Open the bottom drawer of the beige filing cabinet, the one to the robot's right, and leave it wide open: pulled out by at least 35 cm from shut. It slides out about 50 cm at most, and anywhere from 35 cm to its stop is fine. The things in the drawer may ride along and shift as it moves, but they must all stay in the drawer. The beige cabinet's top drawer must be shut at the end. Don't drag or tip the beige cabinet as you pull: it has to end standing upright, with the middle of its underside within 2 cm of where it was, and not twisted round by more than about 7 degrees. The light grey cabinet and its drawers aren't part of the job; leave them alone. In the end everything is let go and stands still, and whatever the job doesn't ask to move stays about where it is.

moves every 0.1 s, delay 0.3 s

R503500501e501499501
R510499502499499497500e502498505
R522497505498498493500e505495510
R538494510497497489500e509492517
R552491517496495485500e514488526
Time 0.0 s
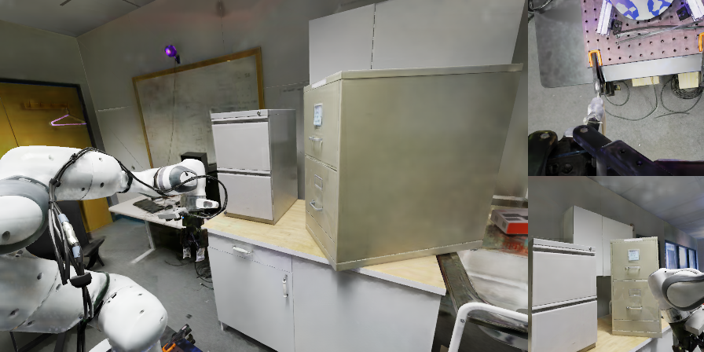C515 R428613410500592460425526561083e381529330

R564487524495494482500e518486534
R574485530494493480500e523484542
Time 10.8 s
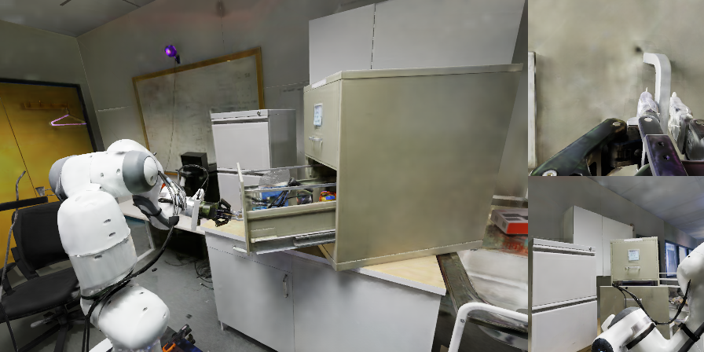C515 R460603473597525496475597495012e401523374

R474501492502498499490
R473501491502498499490
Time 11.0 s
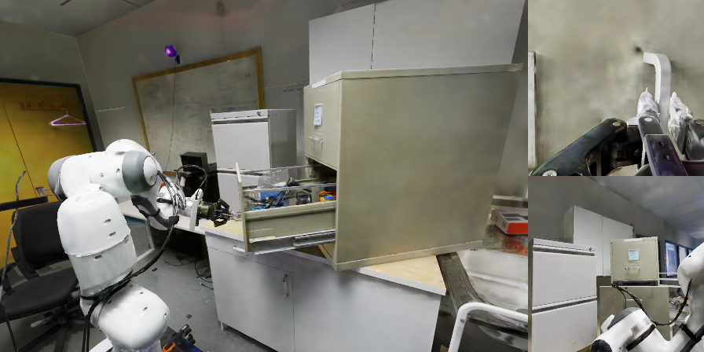C515 R459603473597525496475597495012e401523374

R475501492502498499490
R477501492502498500490
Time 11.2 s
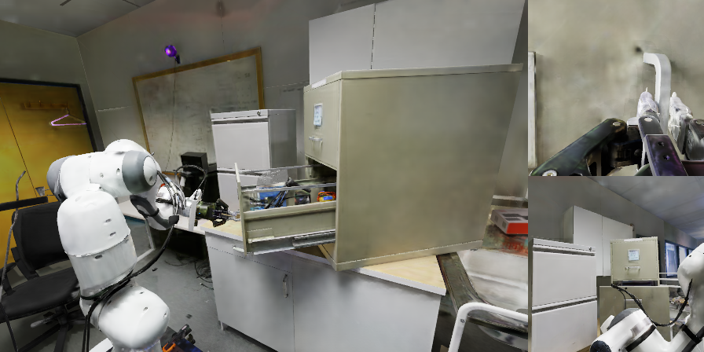C515 R458603473597525496475597495012e401523374

R480501492502498500490
R482501493502498499490
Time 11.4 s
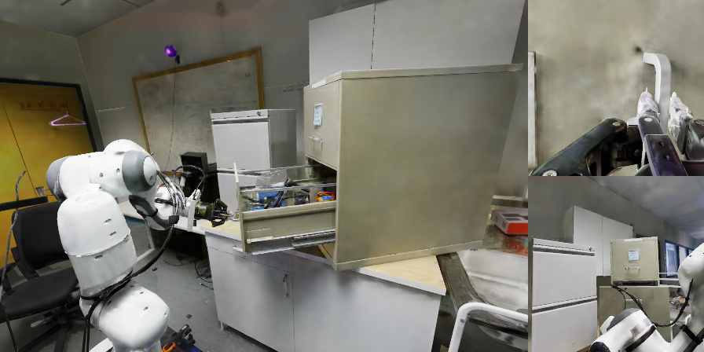C515 R456603473597525496475597495012e401523374

R483501493502498499490
R483501493502498499490
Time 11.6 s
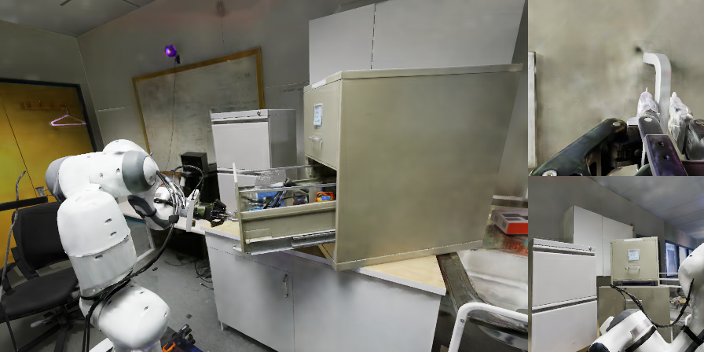C515 R456603472597525496475597495012e400523374

R483501493502498499490
R483501493502498499490
R483501493502498499490
R482501493502498499540
R481500493502498499540
R472497493502498499540
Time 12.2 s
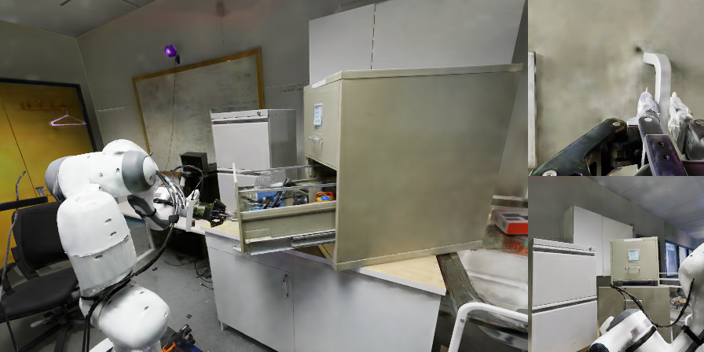C515 R455603472597525496475597495012e400523374

R471491492503499499540
R468482491503500498540
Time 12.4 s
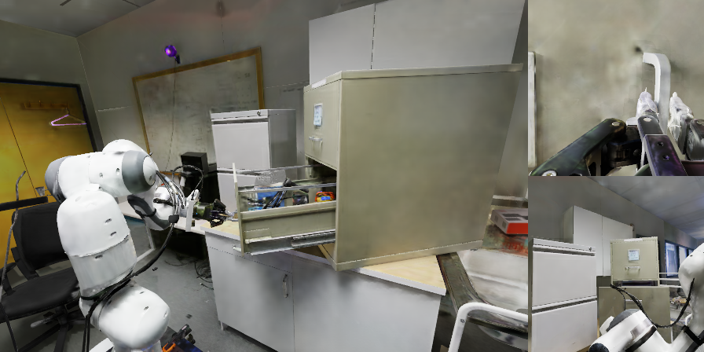C515 R454603473597525496474597495017e400523374

R464473492503501498540
R468467493503501498535
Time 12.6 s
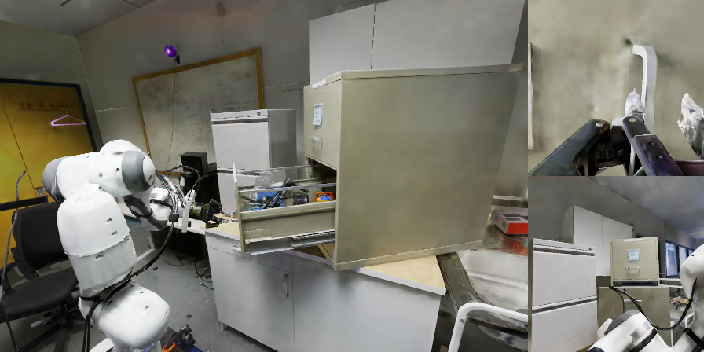C515 R450604473596526498474596494035e399523373

R473464494502501498527
R485472494501502498518
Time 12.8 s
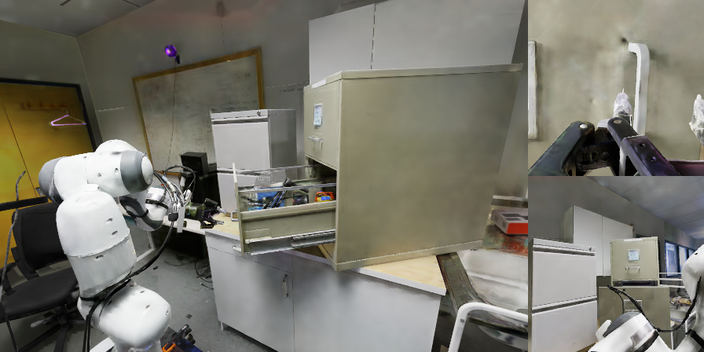C515 R445602473596526499474596494052e398523373

R495481493500502498509
R500489493
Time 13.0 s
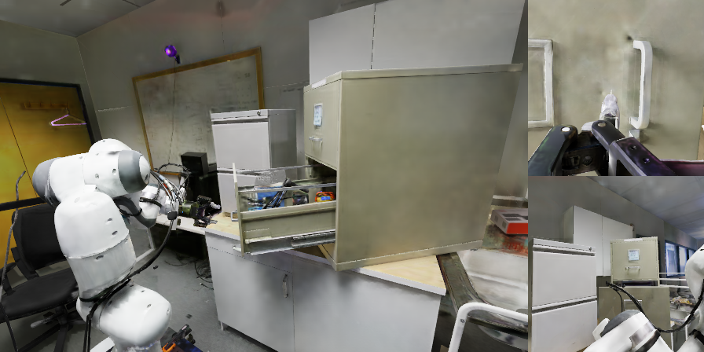C515 R439598473597526500474596496069e397523371

R502493493
R502494493
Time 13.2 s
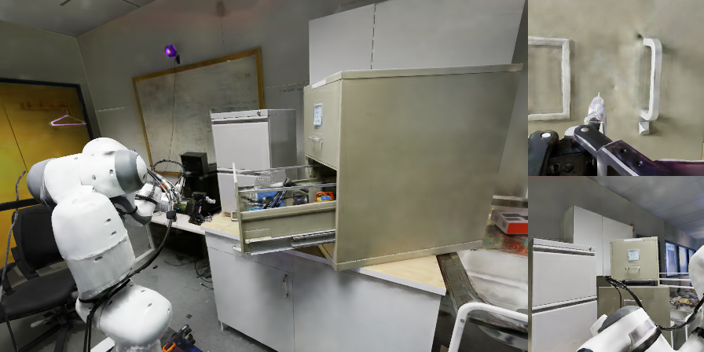C515 R436595473597526500474597496082e396523370

R502494493
R501495494
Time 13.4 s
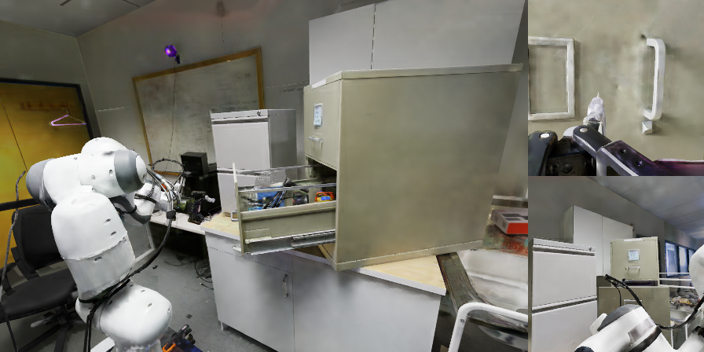C515 R436594473597526500474597496083e396523370

R501495496
R501496497
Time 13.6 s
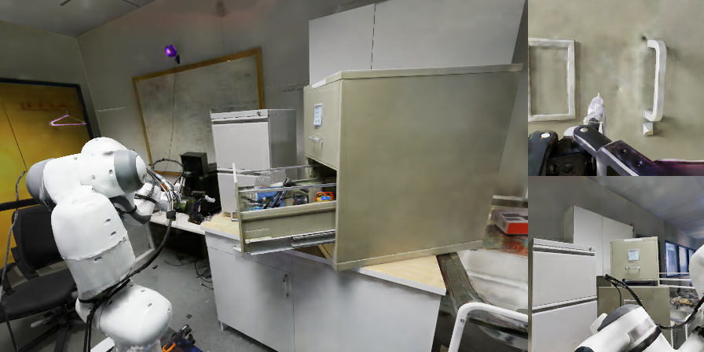C515 R436594473597525499475597496083e396523370

R501498498
hold
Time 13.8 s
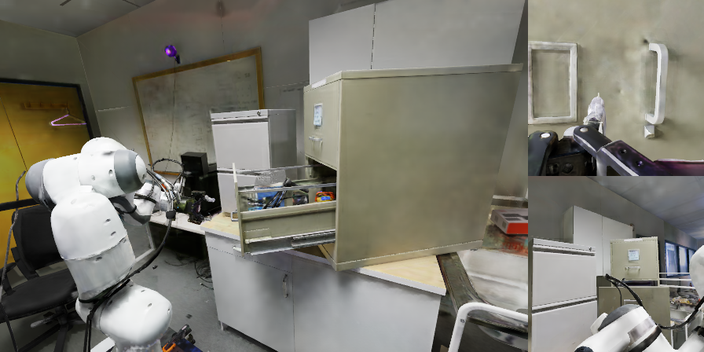C515 R436593472597525498475597496083e396523370

hold
hold
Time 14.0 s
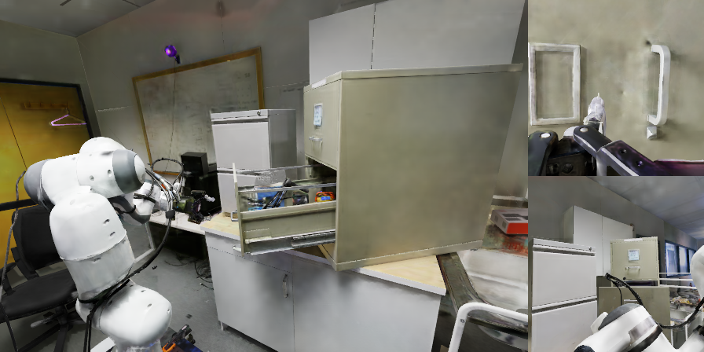C515 R436593472597524498475597496083e396523369

hold
hold
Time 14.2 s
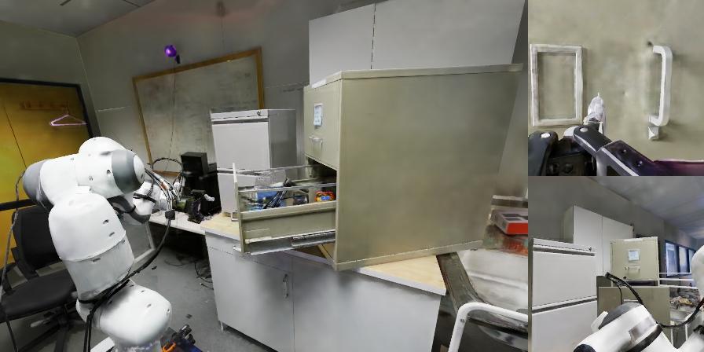C515 R437592471597524498476597496083e395523369

hold
hold
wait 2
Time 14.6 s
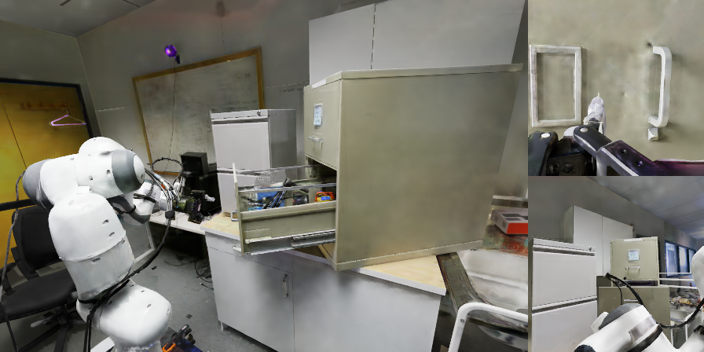C515 R437592471597524498476597496083e395523369

hold
hold
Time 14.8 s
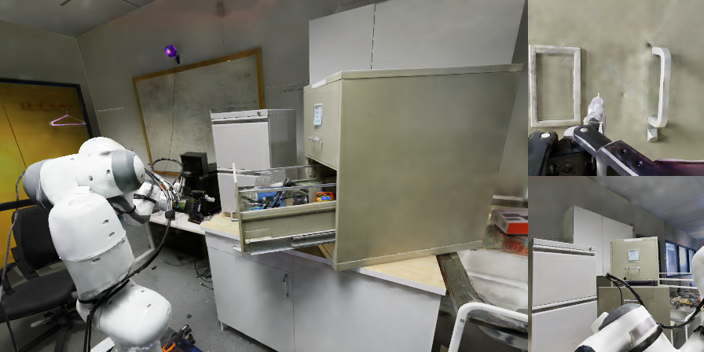C515 R437593471597524498476597496083e395523369

hold
hold
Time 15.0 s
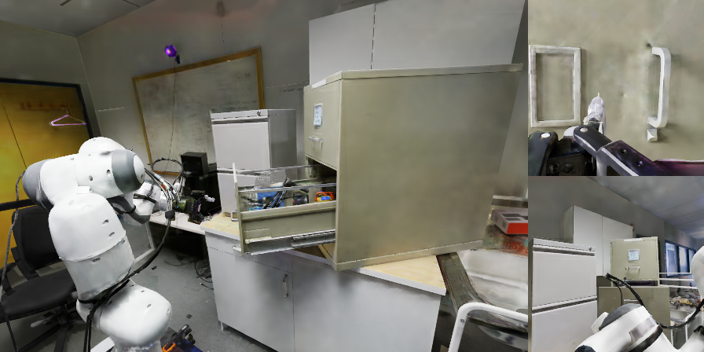C515 R437593471597524498476597496083e395523369

hold
hold
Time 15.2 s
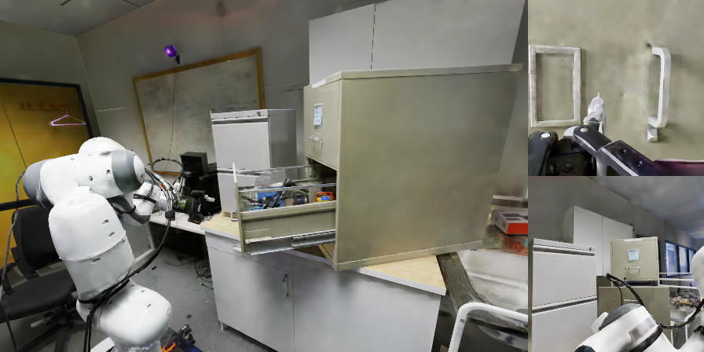C515 R437593471597524498476597496083e395523369

hold
hold
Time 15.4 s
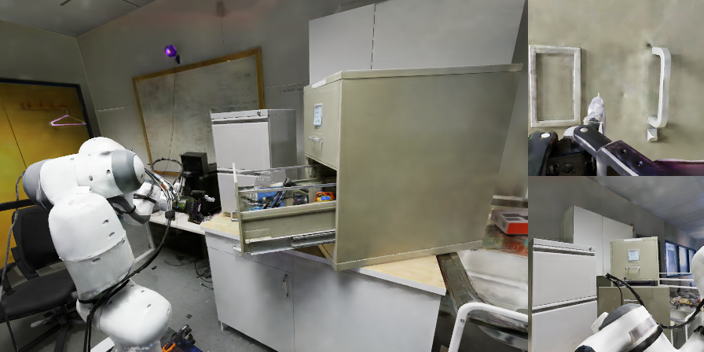C515 R437593471597524498476597496083e395523369

hold
hold
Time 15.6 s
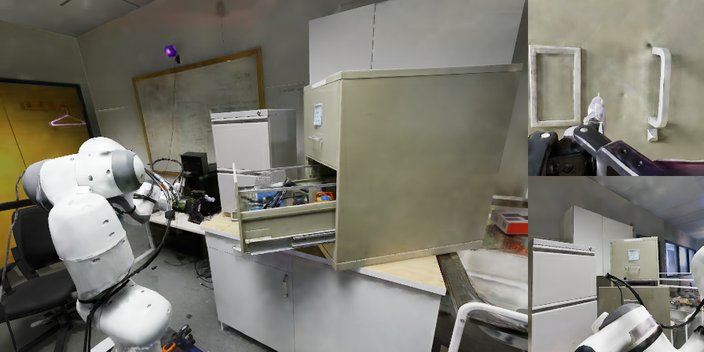C515 R437593471597524498476597496083e395523369

hold
hold
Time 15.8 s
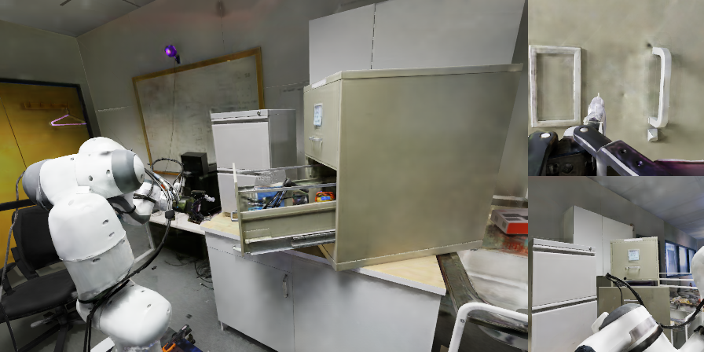C515 R437593471597524498476597496082e395523369

done
